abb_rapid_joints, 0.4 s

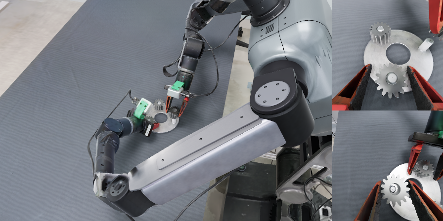R joints 3 143 -40 -56 -59 25, 254 -6 78, 13 67 -73, 98 -18 1, 42. L joints -9 150 -88 -22 46 73, 341 20 18, -32 -74 -60, -92 39 1, 57. Camera 122 614 829, 17 -62 -77, -97 -26 0
T_ROB_R: MoveAbsJ [3.5,143.4,-40.1,-56.0,-59.0,24.7], vmax, fine, tool0;
T_ROB_R: g_MoveTo 41.9;
T_ROB_L: MoveAbsJ [-8.8,150.4,-87.8,-22.2,46.5,73.3], vmax, fine, tool0;
T_ROB_L: g_MoveTo 57.5;

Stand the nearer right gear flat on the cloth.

T_ROB_R: MoveAbsJ [-2.8,149.7,-42.2,-60.8,-62.8,22.7], vmax, fine, tool0;
T_ROB_R: g_MoveTo 19.6;
T_ROB_L: MoveAbsJ [-8.7,150.0,-87.9,-20.7,46.4,73.3], vmax, fine, tool0;
T_ROB_L: g_MoveTo 57.6;
